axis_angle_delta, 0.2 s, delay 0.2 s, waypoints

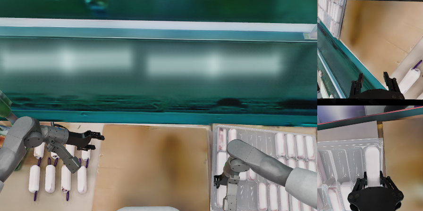R 289 -259 58, -17 3 -99, 9 100 1, 28. L 423 231 150, 14 -67 -73, -41 63 -65, 54. Camera 59 -4 1197, 45 0 -89, 2 -100 1

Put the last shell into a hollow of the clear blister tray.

right position: 0.0 -0.1 -0.2; rotation: -0.87 0.48 0.06 0.6; gripper: 4.0
left position: -0.1 0.0 0.0; rotation: -0.92 -0.35 0.17 0.2; gripper: 5.4
